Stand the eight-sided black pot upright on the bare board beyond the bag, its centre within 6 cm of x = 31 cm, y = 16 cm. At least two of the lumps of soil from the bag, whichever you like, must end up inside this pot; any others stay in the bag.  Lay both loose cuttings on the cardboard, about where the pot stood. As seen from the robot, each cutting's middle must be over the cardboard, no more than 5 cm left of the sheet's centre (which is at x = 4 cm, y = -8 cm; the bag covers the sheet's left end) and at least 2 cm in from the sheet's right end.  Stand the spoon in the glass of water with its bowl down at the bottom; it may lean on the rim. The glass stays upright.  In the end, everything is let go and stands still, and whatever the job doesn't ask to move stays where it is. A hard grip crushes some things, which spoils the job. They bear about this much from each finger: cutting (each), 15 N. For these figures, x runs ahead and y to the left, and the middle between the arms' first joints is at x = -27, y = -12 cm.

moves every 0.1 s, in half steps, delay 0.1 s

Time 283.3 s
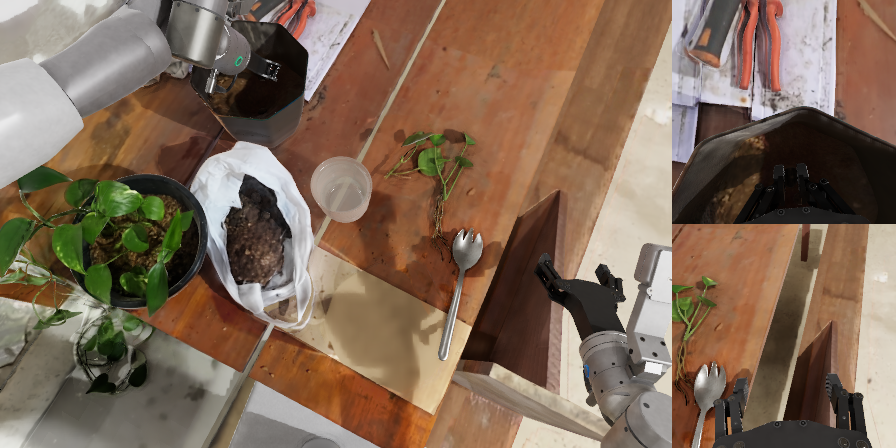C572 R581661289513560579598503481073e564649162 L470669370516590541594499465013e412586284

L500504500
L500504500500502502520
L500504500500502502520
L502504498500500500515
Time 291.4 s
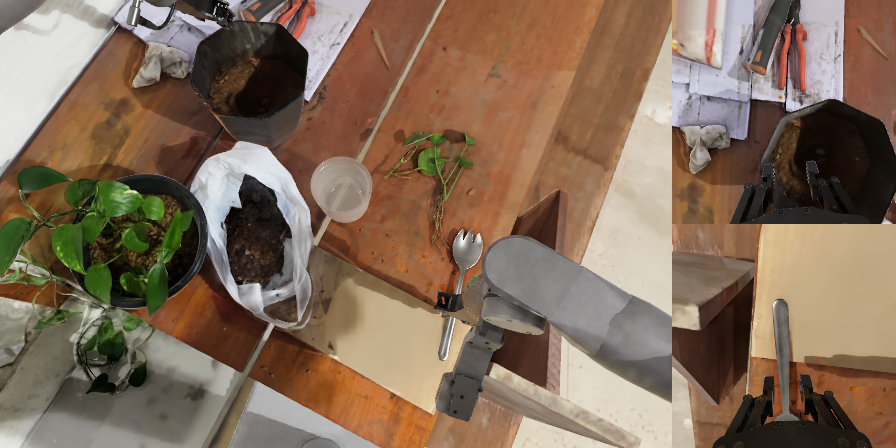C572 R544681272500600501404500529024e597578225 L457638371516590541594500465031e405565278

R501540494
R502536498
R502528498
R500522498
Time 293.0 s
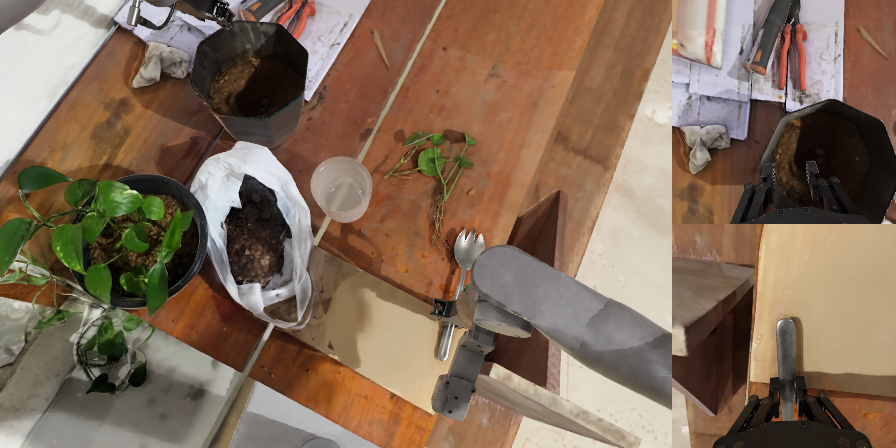C572 R544688271500600499404500529014e596581227 L457638371516590541594500465031e405565278

R499458504
R501466504
R500480502
R500490500
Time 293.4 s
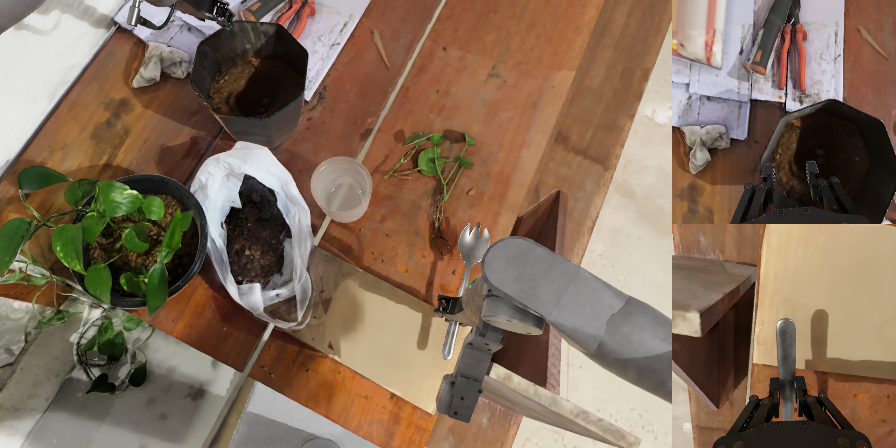C572 R544681271500600499404500529014e597578225 L457638371516590541594500465031e405565278

R500496498
hold
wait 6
R498496502497510507490
R499492504494518511490
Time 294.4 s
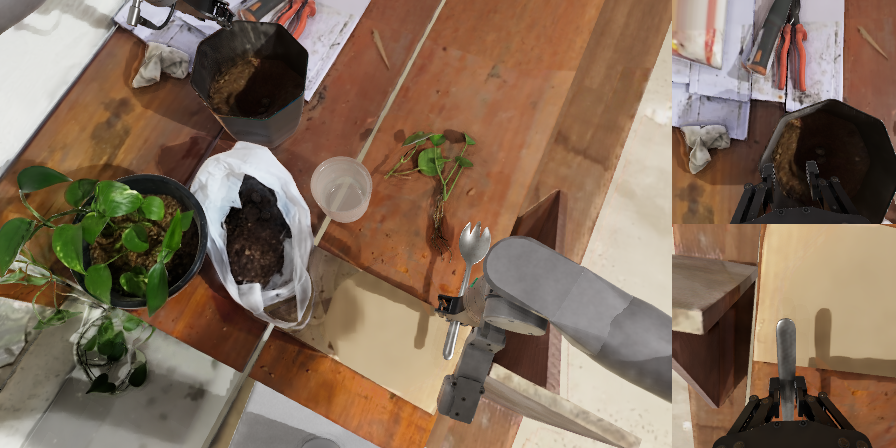C572 R544681271499600499404499530014e597577225 L457638371516590541594500465031e405565278

R502488510493526516490
R500486510492530518490
R503486512490532519490
R503486512490532519490
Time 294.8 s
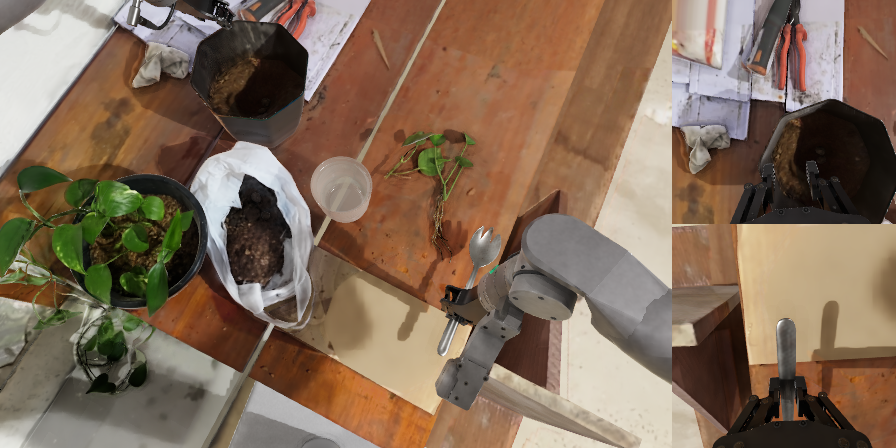C572 R543678272487599494412491547014e600578222 L457638371516590541594500465031e405565278

R501484514492534518490
R499482515492534518490
R490476521489534517490e503494495
R484472528489534517490e497492505
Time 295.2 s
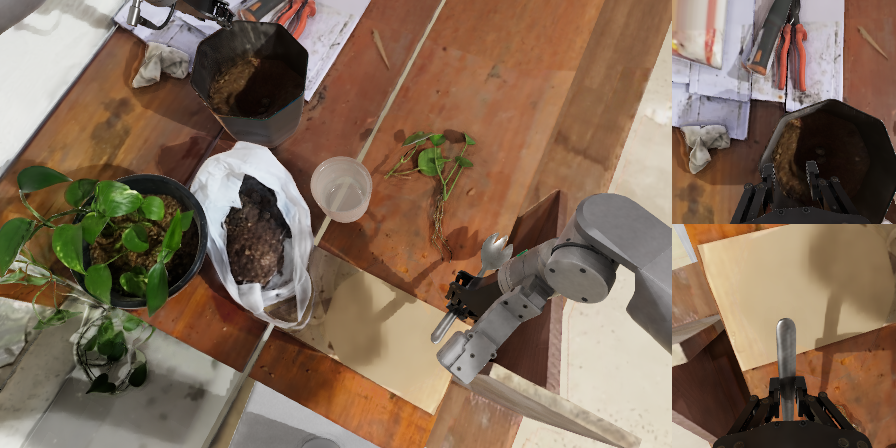C572 R541673274469595491430483569014e601579220 L457638371516590541594500465031e405565278

R470462541490532512490
R458456550490534512490
R447450557492534512490
R448450554492534512490
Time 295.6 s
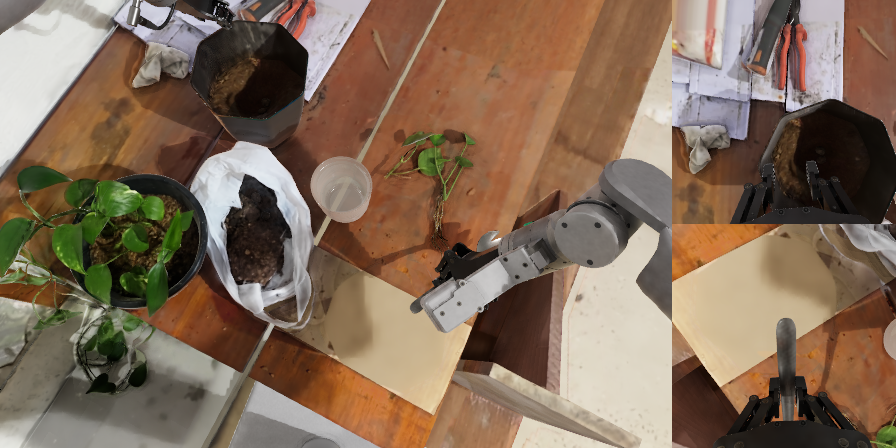C572 R534665281459591493448483584014e600578222 L457638371516590541594500465031e405565278

R444448553491532514490
R444450553491532516490
R443452556492530518490
R440452554490530521490
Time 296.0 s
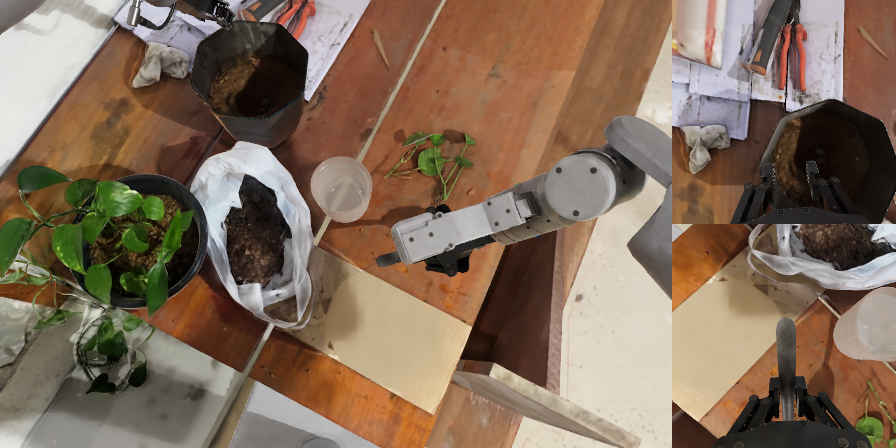C572 R523655292448585497471485594014e596578226 L457638371516590541594500465031e405565278

R438452554491530523490
R438454554493528524490
R438456552493528526490
R437456551493528526490
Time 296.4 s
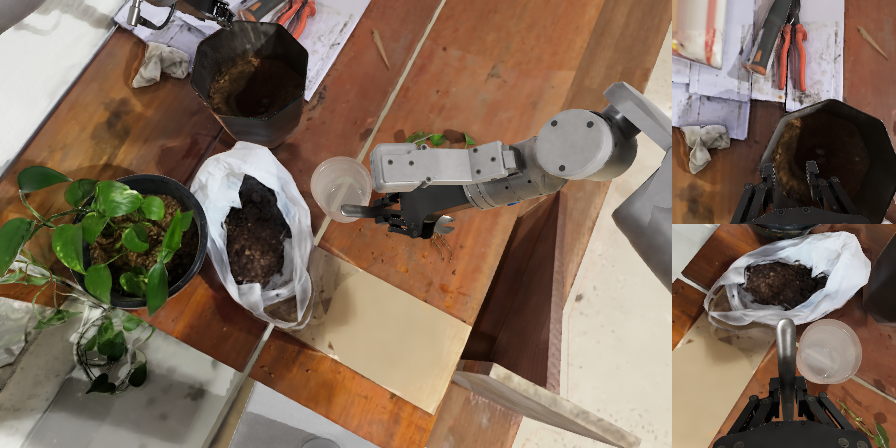C572 R509643304432573506496489599014e591580231 L457638371516590541594500465031e405565278

R442462545495524524490
R446466543495520524490
R460476533496516519490
R460474533496516517490
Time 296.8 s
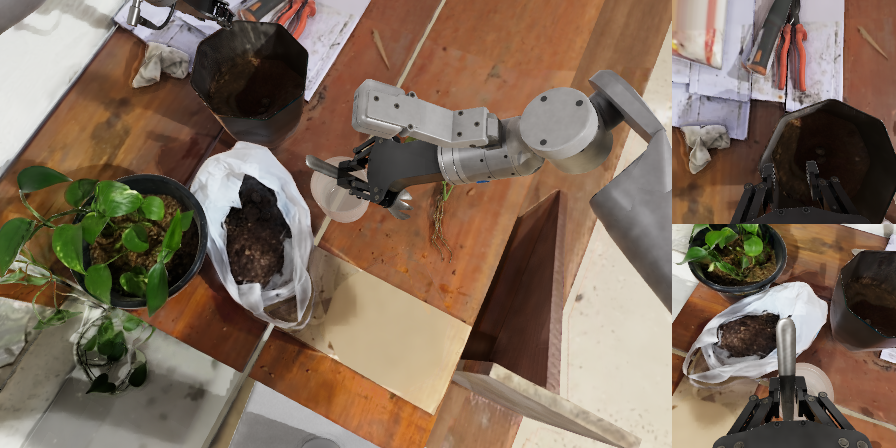C572 R499636311423563513511492599014e589584233 L457638371516590541594500465031e405565278

R453470537494518520490
R458474532496516517490
R461484535498520519490
R454486545496526521490
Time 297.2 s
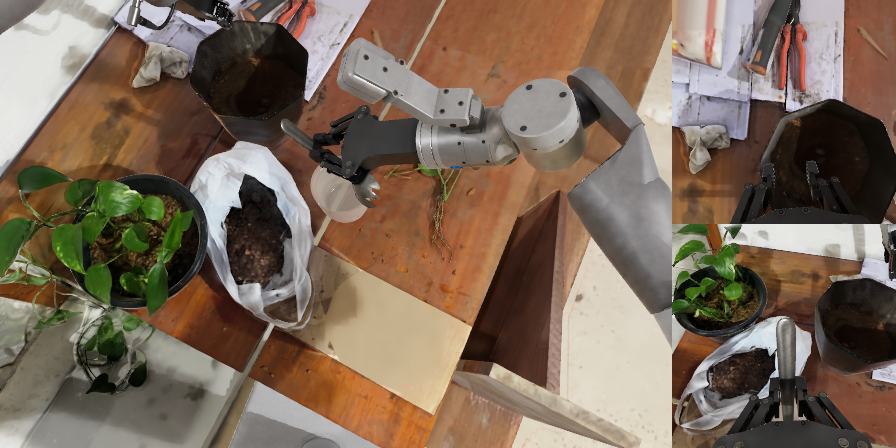C572 R490629320418551524527497596014e586589235 L457638371516590541594500465031e405565278

R470524533499528513490
R491558523503526503490
R505566511500522500490e505554485
R508566508502520498490e502552483
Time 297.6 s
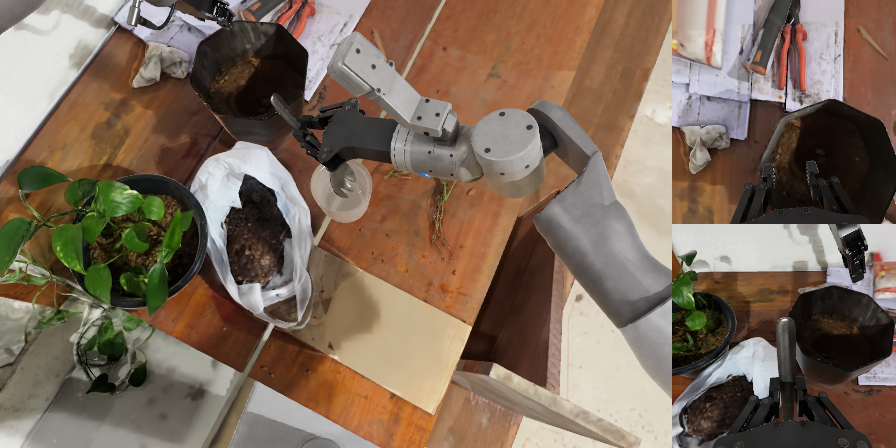C572 R487635326420546538543498590014e585595234 L457638371516590541594500465031e405565278

R508562508503518497490
R509558504502514498490
R507548505502512498490
R507536503502510498490
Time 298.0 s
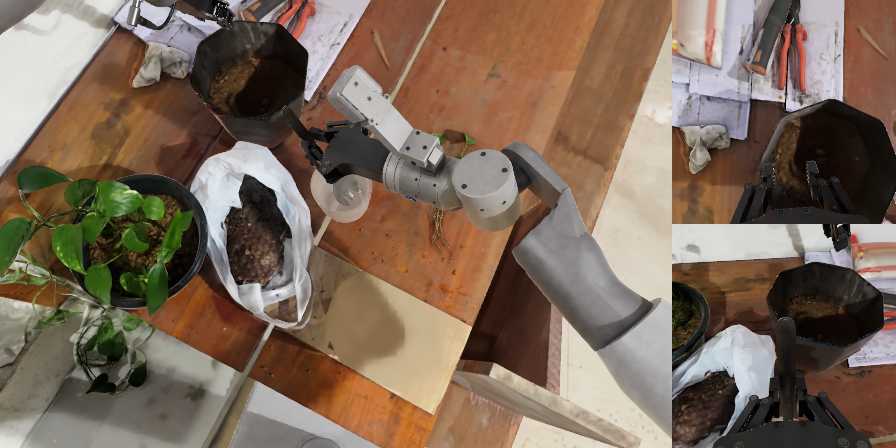C572 R489645328426547549553496585014e585603232 L457638371516590541594500465031e405565278

R502530498
R500528498
R502526500
R500522500
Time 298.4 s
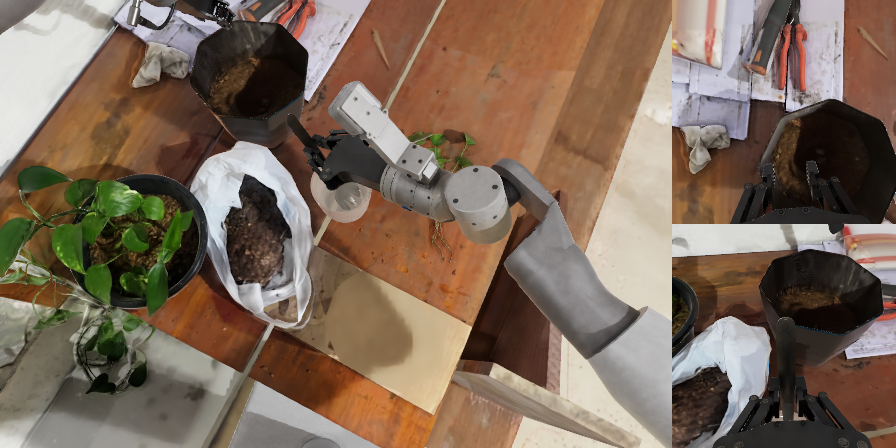C572 R489651328428547551556495583014e585605231 L457638371516590541594500465031e405565278

R500516500
R498516500
R498518500
R498522498
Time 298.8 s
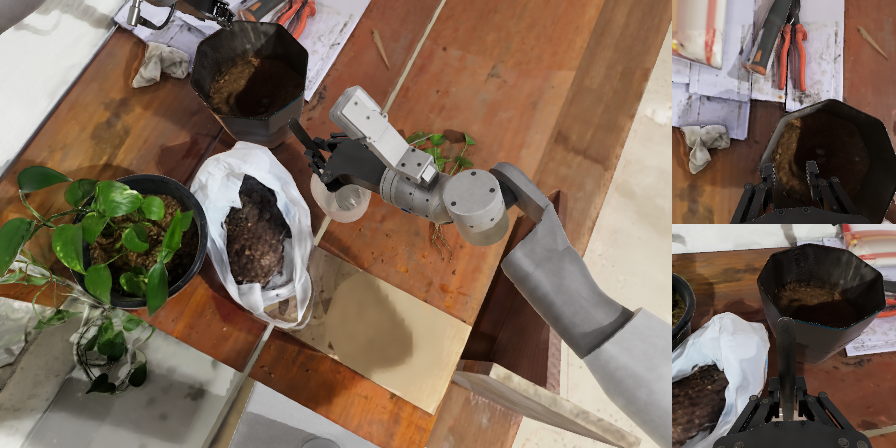C572 R489653328428547552556495583014e585606231 L457638371516590541594500465031e405565278

R500516498
R500510498
R500506498
R500506500
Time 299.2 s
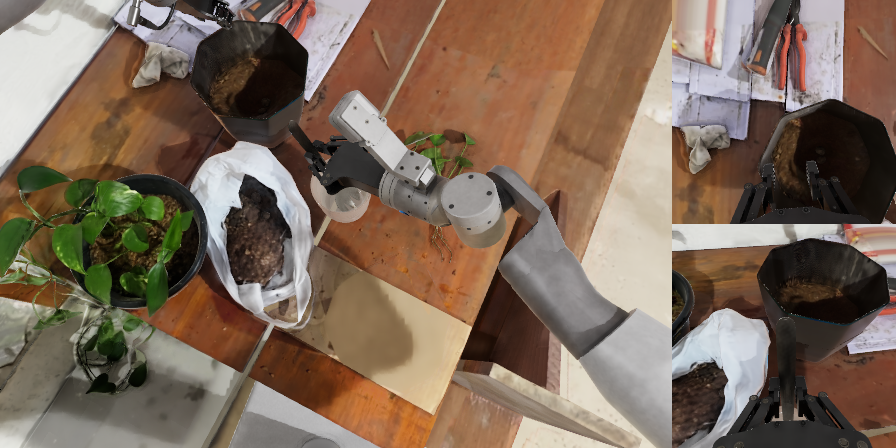C572 R489655328428547552556495583014e584607231 L457638371516590541594500465031e405565278

R500504500
hold
hold
hold
R500500500500500500526
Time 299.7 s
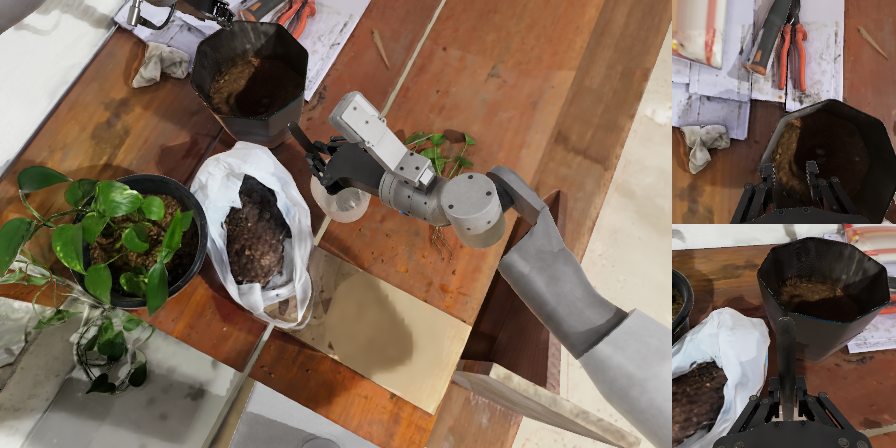C572 R489655328428547551556495583014e584607231 L457638371516590541594500465031e405565278

R500498500500500500526
R500498500500500500522
R500498500500500500505
R521486485
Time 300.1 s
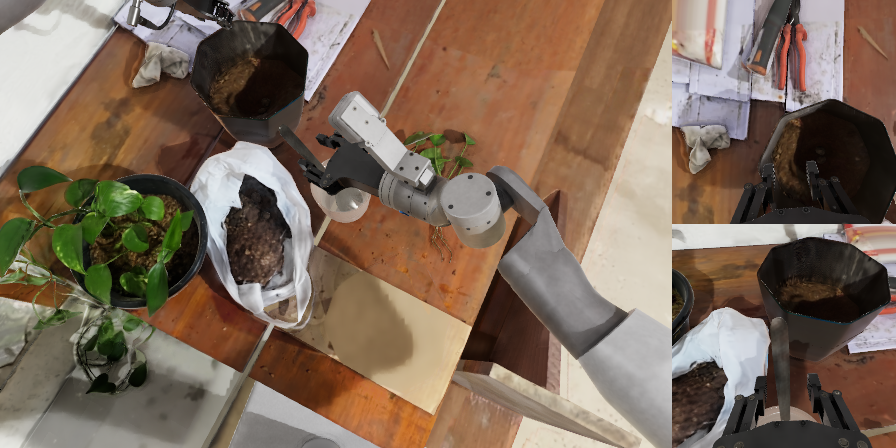C572 R489655328428547551556495583039e586607230 L457638371516590541594500465031e405565278

R543472470
R538474479
R540482479495506503483
R553486472489514505483
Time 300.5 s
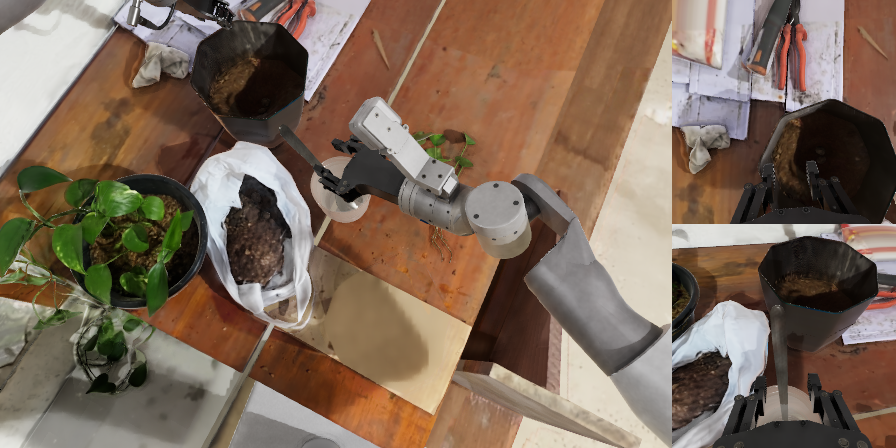C572 R495652324428547551556496583036e591605226 L457638371516590541594500465031e405565278

R556488477491514504488
R547500482487518507500
R550512487481526508500
R550520487479528509500
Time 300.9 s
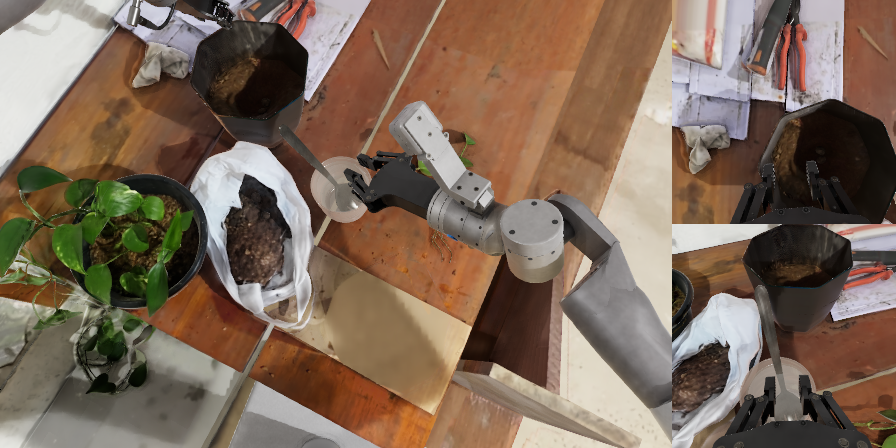C572 R506651320433549556566506575022e597605219 L457638371516590541594500465031e405565278

R547518490479528509500e512528463
R547520490479528509500e510528463
R547520490480528511500
R549520489480528511500
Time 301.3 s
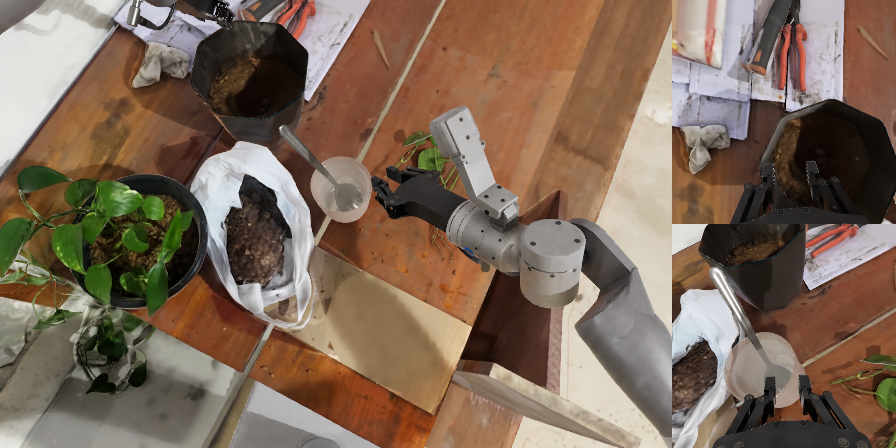C572 R517655318443555561580522555022e600610211 L457638371516590541594500465031e405565278

R549520489479528509500
R549520489479528509500
R549520489479528509500
R549520489477528509500
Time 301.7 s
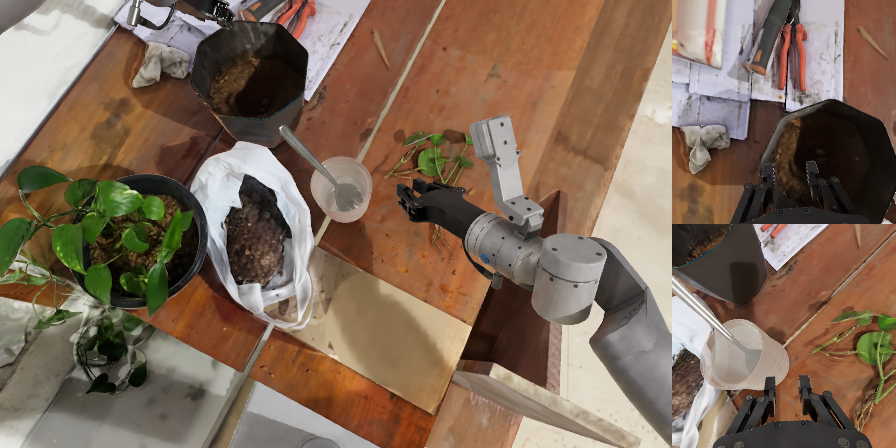C572 R527660316452561563588534534022e602612206 L457638371516590541594500465032e405565278

R547520490477528509500
R549520489479528509500
R549520489479528509500e500518480
R549520491479528509500e498518482
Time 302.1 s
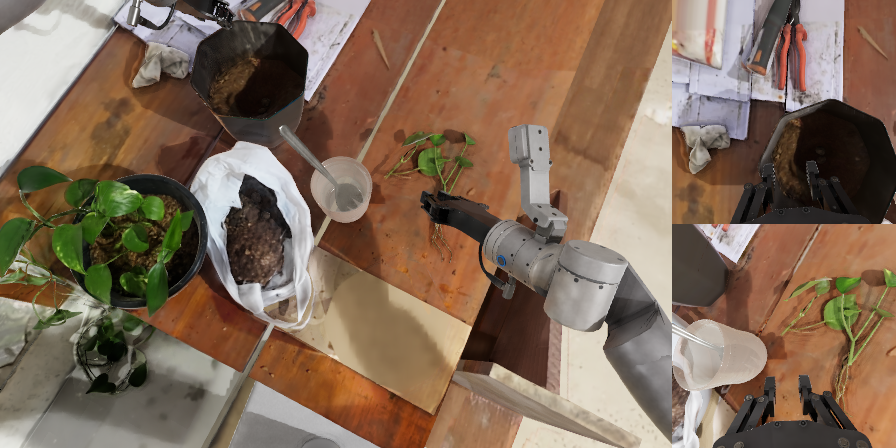C572 R537664314461568561590544509022e602614203 L457638371516590541594500465032e405565278

R547520490479528509500
R549522491479528509500
R550522495479530509500
R538532506481528508500
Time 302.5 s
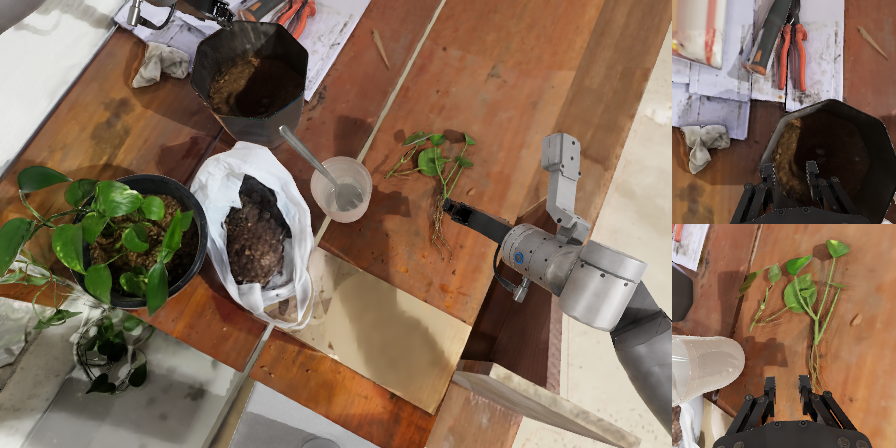C572 R544668312467574558586549487022e602616201 L457638371516590541594500465032e405565278

R521538514485522507500
R511536514487518505500
R508520508492510502500
R500514508497504503500
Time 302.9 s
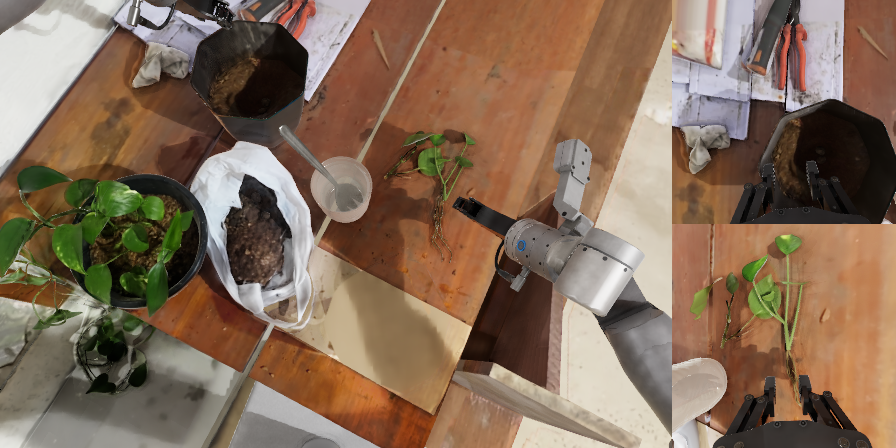C572 R548675314472579554581550470022e600618204 L457638371516590541594500465032e405565278

R496516511498504502500
R494516511498504500500
R495516507496504501500
R497514507
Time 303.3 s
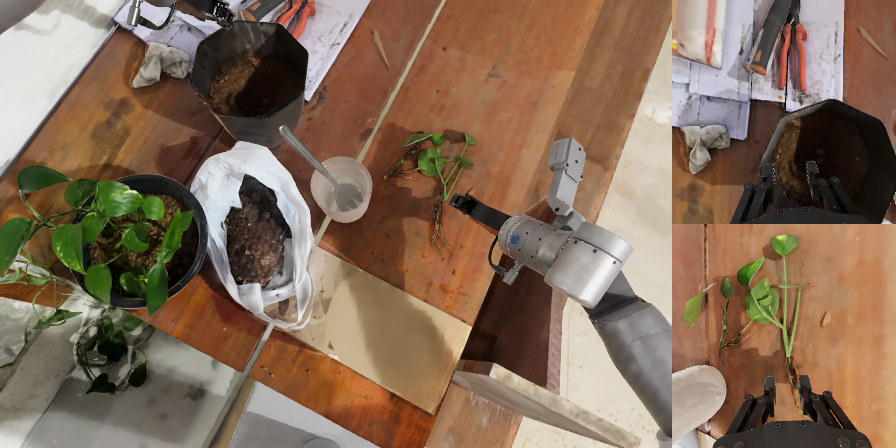C572 R547677316472580554580550467022e598619206 L457638371516590541594500465032e405565278

R498512509498504500500
R498512509
R497512507498502500500
R499506504
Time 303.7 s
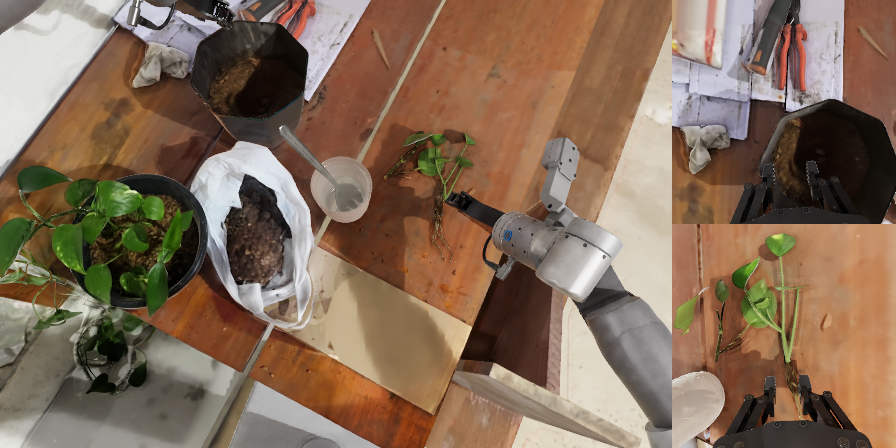C572 R547679317473580553579550465022e596620207 L457638371516590541594500465032e405565278

R500502502
hold
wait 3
R498512509
R494524518
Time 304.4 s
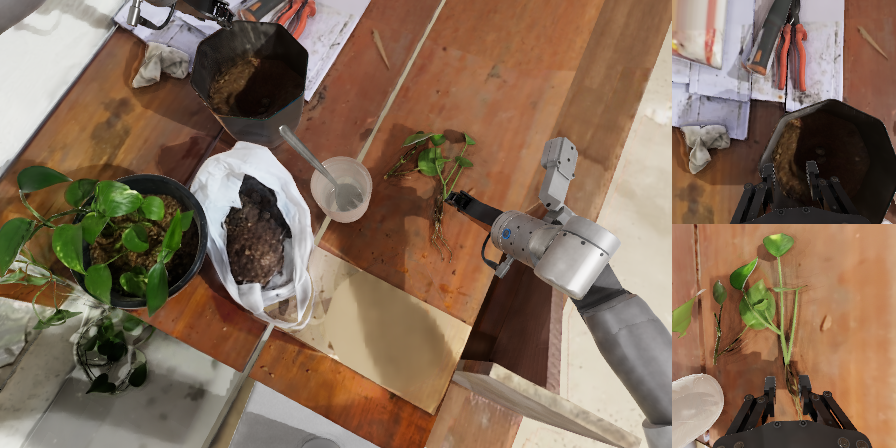C572 R547681318473580553579550464022e595621209 L457638371516590541594500465032e405565278

R490532521
R491532523
R492528518
R494520511
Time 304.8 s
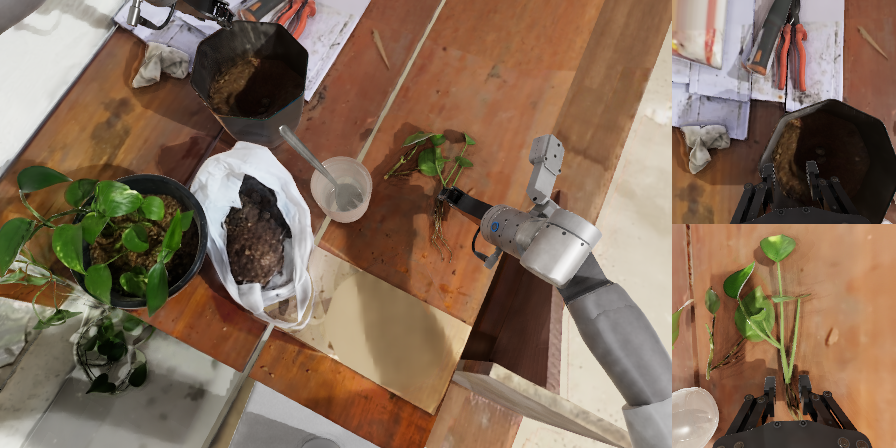C572 R545687322473580553579550464022e592622212 L457638371516590541594500465032e405565278

R497510505
R498504502
R498502502500500500485
R500502502500500500485
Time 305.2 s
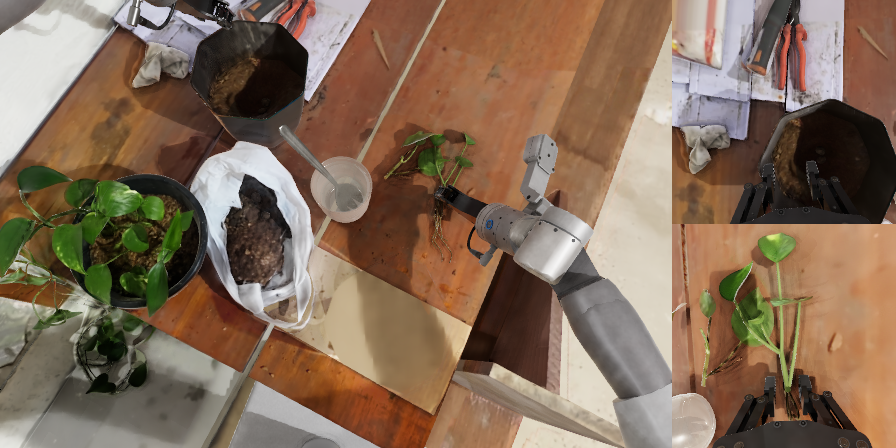C572 R544688323473580553579550464016e591623213 L457638371516590541594500465032e405565278

R500500502500500500491
hold
hold
hold
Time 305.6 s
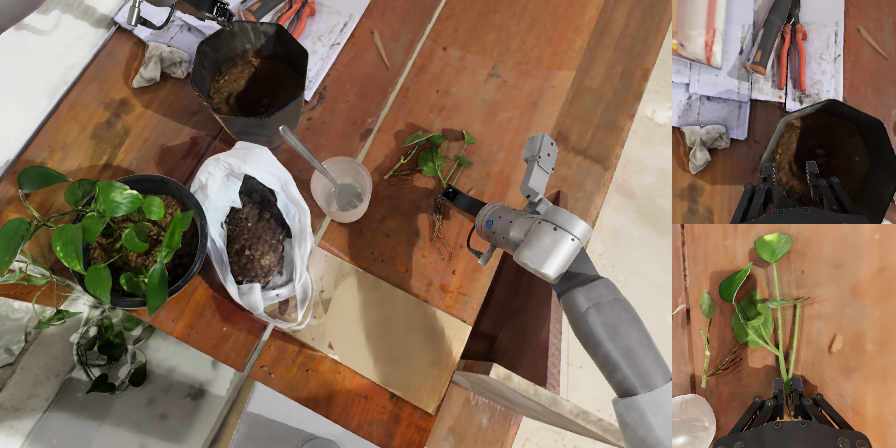C572 R544688323473580553579550464007e591622213 L457638371516590541594500465032e405565278

R502488500
R502476500
R504460501
R506454501
R506458501
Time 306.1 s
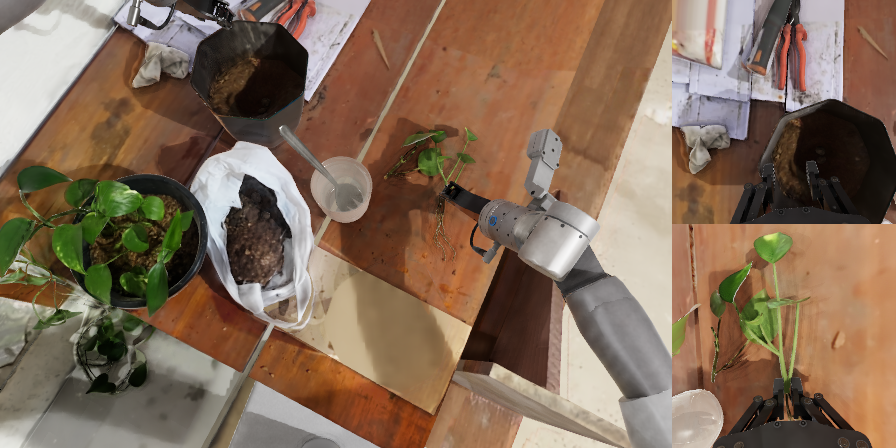C572 R545684323473581553579550464007e592621213 L457638371516590541594500465032e405565278

R504466501
R504480499
R502490500
Re497508497
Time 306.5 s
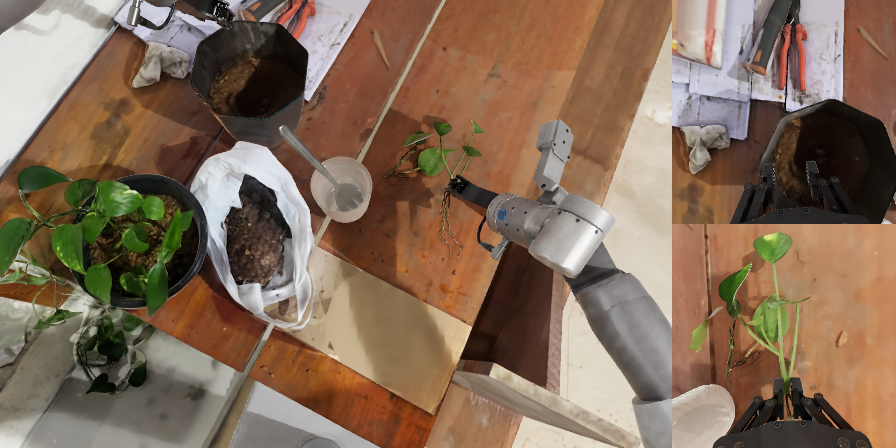C572 R545678323473580553579550464007e593620213 L457638371516590541594500465032e405565278

Re495508497
hold
hold
hold
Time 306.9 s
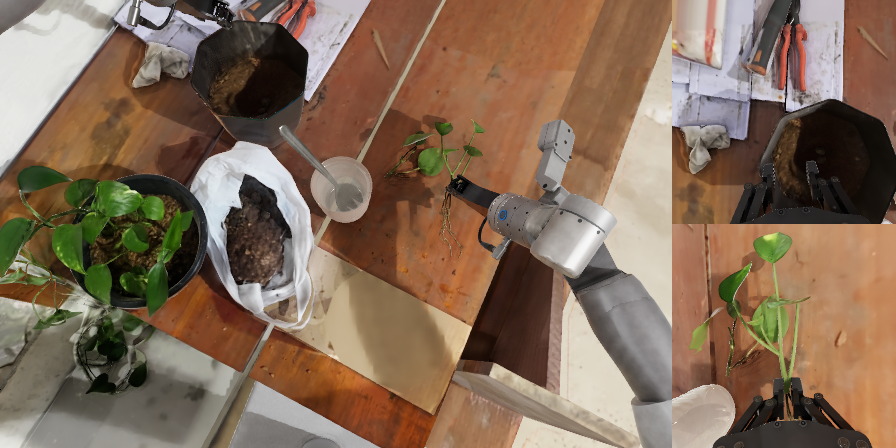C572 R546678323473580553579550464007e593620212 L457638371516590541594500465032e405565278

hold
R496498470500494500500
R489498441500486502500
R495500450498488502500
R495500450498488502500
R489496439500486502500
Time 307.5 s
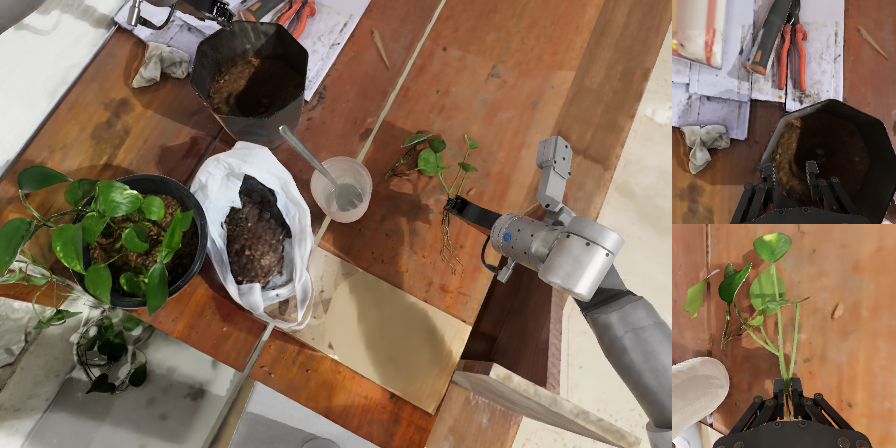C572 R544678314468580550581551470007e597620206 L457638371516590541594500465032e405565278

R490498424500484500500
R491498449498488500500
R489500451498488502500
R481498439500484502500e512502461
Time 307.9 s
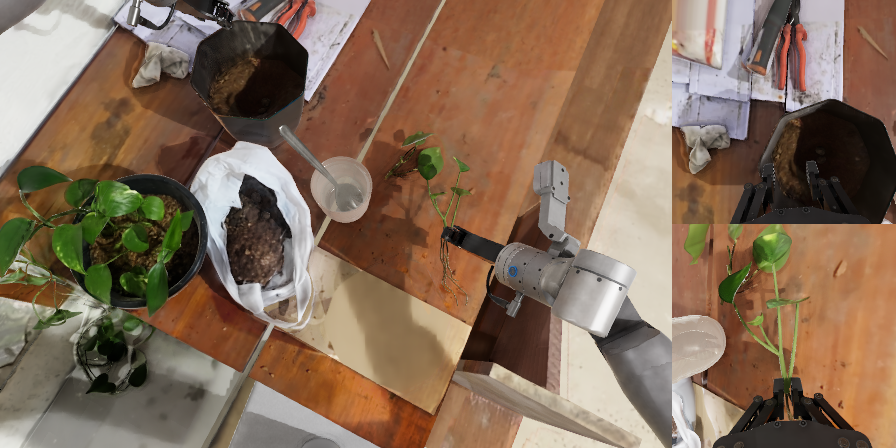C572 R541676301462580547583552479007e601619198 L457638371516590541594500465032e405565278

R480500427498482500500e514502452
R483498452498490502500
R480498457500490502500
R470496447500486502500
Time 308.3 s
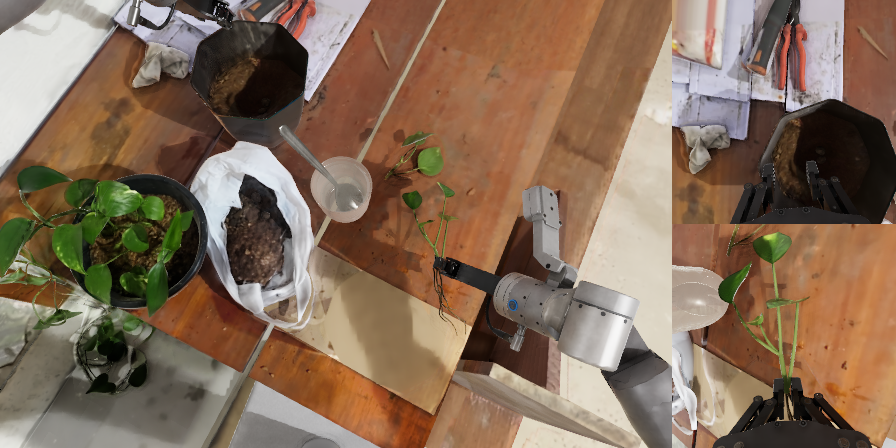C572 R537676291457580543584552487007e603619192 L457638371516590541594500465032e405565278

R463498434498482502500
R476500454498488502500
R473500459498488500500
R461500451500484500500
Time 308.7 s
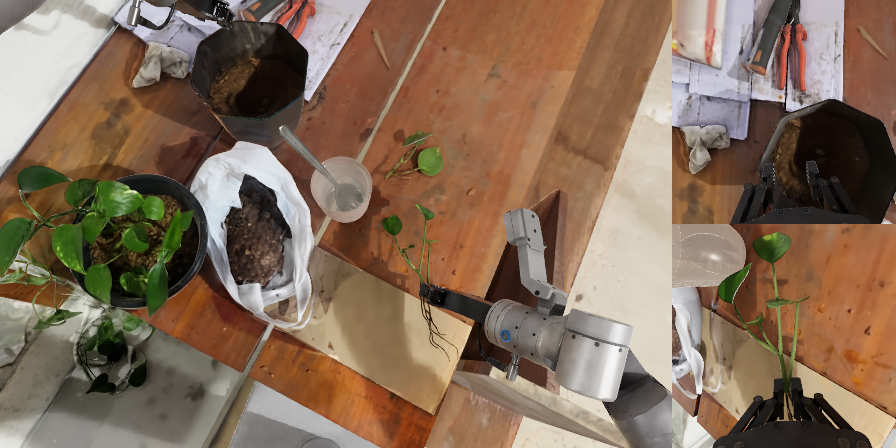C572 R530675280452579537584553495007e605618187 L457638371516590541594500465032e405565278

R450498441500482502500
R469500460498488502500
R469504460498488500500
R459506454498486500500
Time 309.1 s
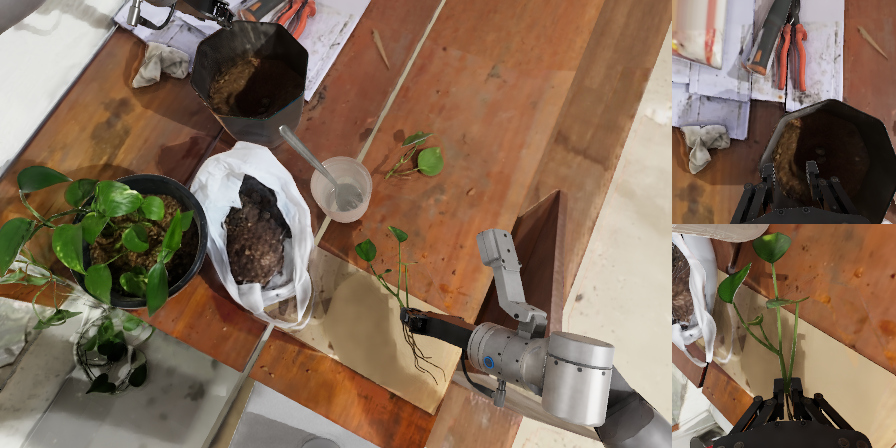C572 R523675272448579533584554503007e605618185 L457638371516590541594500465032e405565278

R451506445498482502500
R468506464500488502500e492516490
R482520481500494502500e490520490
R492532493
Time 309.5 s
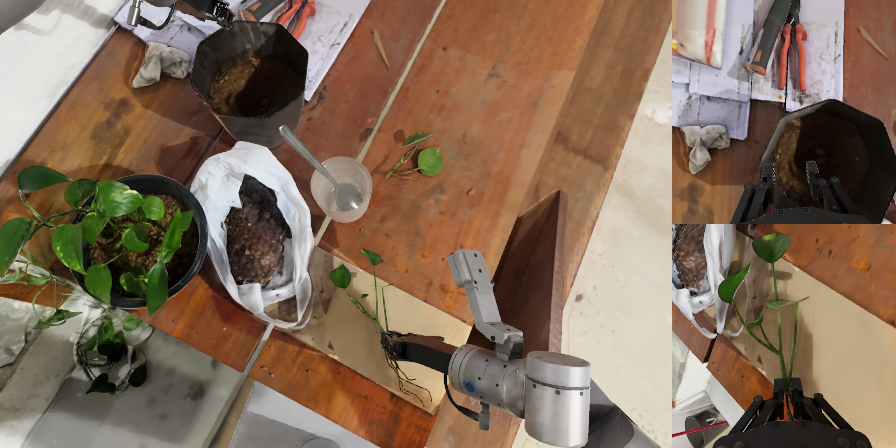C572 R516677264445578528583555511007e604619184 L457638371516590541594500465032e405565278

R497536495498498500500
R499530494
R499524496
R497520497498498500500
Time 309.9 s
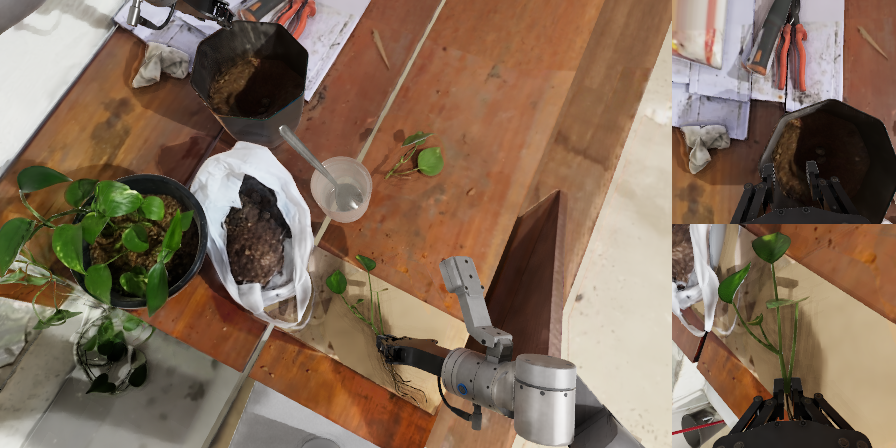C572 R515683263444578527583555512007e603622183 L457638371516590541594500465032e405565278

R498516498
R500516500
R502518500
R502518498
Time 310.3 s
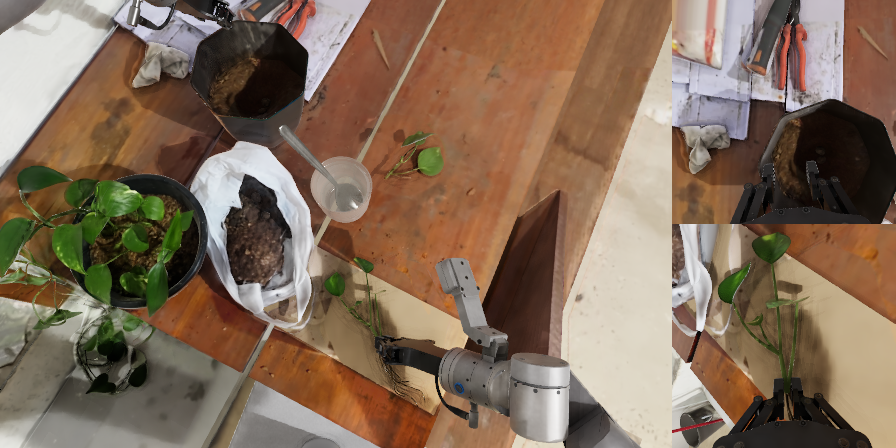C572 R515685263444578526583555513007e602623183 L457638371516590541594500465032e405565278

R500512500
R500506500
hold
hold
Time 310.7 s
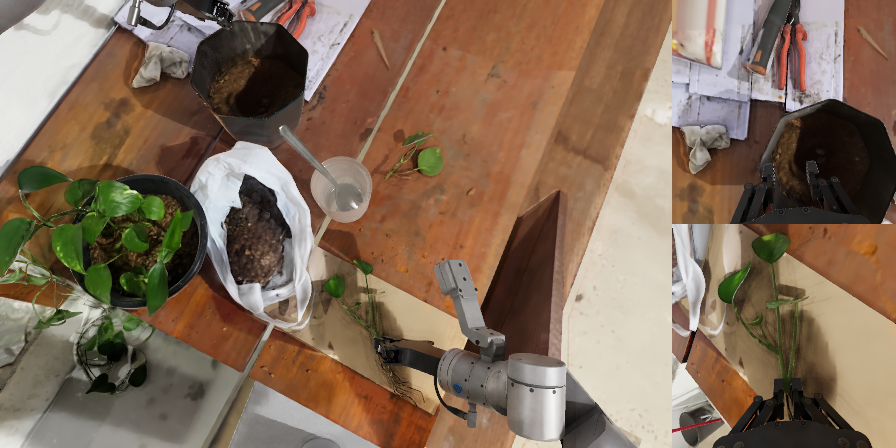C572 R515687263444578526582555513007e602623183 L457638371516590541594500465032e405565278

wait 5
R500500500500500500517
R500500500500500500517
R500500500500500500512
hold
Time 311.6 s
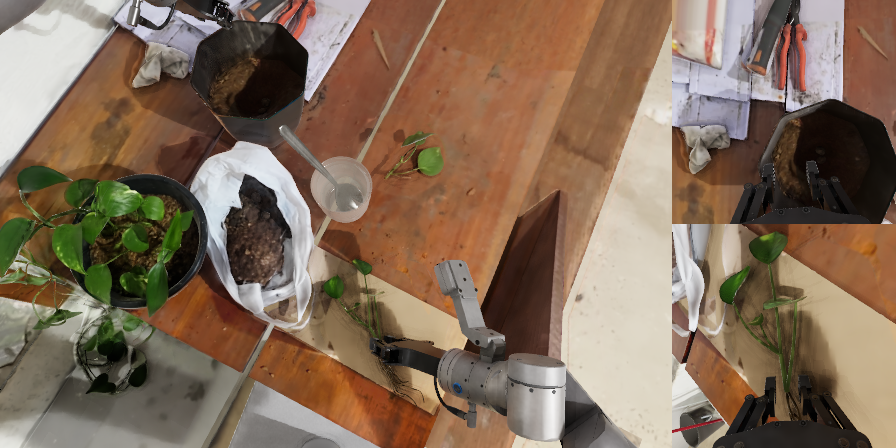C572 R515687263444578526582555513022e602623183 L457638371516590541594500465032e405565278

R500466500
R500434502
R507424525510486492500
R514434544517474484505
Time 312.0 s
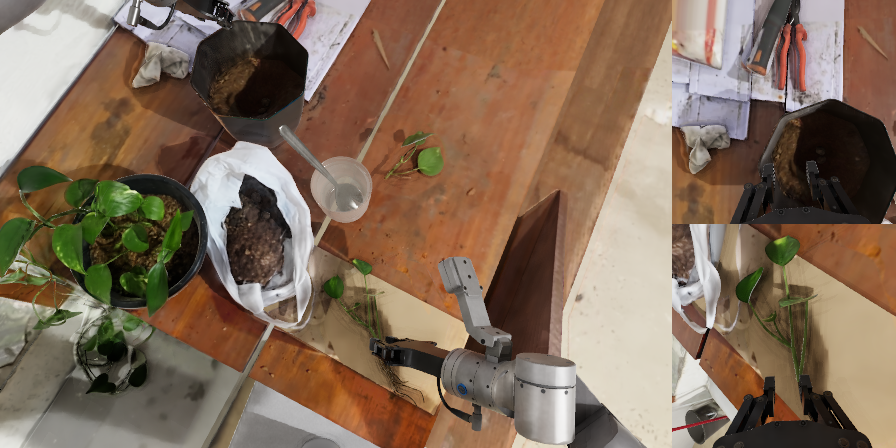C572 R515680263444579525583555513023e603621185 L457638371516590541594500465032e405565278

R514452556519470482500
R517470560519470482500
R515478558519470484500
R514480554519472484500e503462559
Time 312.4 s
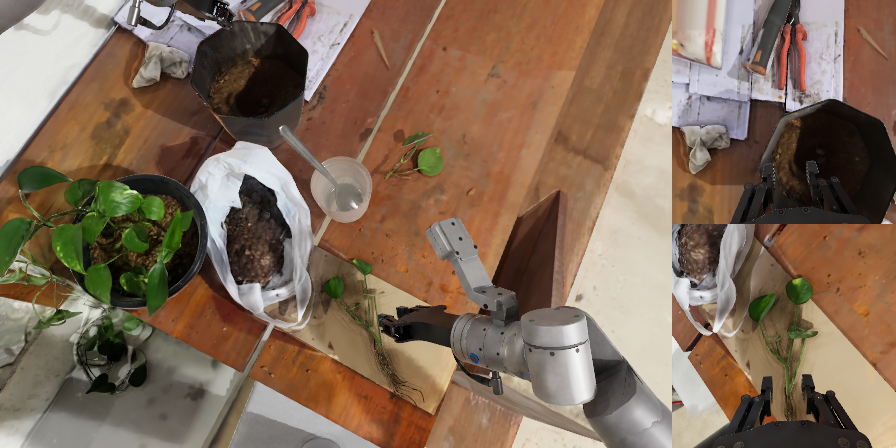C572 R519672274450583523583539541028e603618197 L457638371516590541594500465032e405565278

R514478554519472482500e507448562
R520480555518470480500
R516480554516470480500
R515482552516470480500
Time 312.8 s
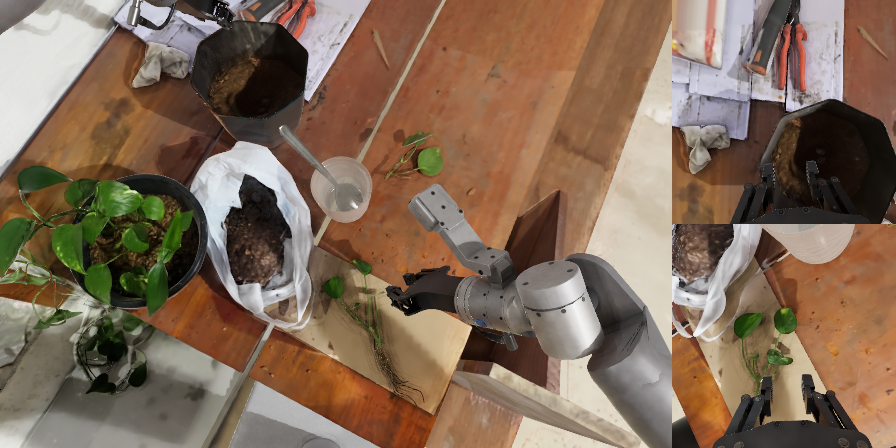C572 R522669284456586524576522561028e602609207 L457638371516590541594500465032e405565278

R515480552517470482500e502418555
R518480553519470482500e499410553
R525480556520470477500
R518480553518470478500
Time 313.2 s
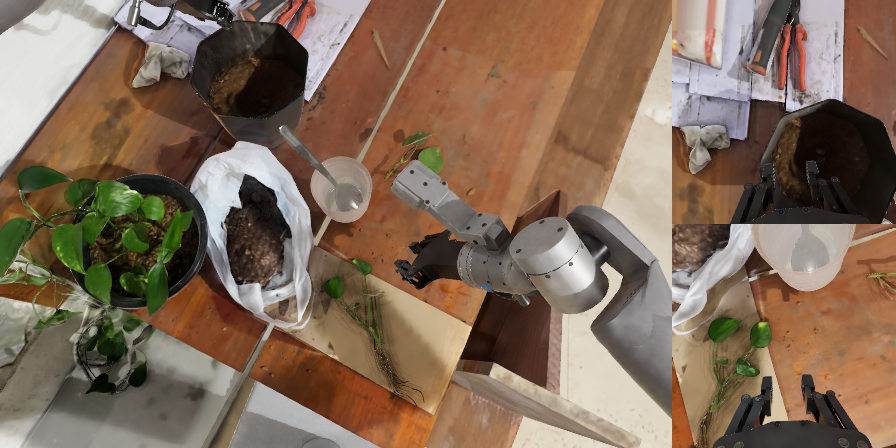C572 R524666293461588525564507577028e602597216 L457638371516590541594500465032e405565278

R516480554516472480500
R516480554517472482500
R518482553519470482500
R518482553518470480500
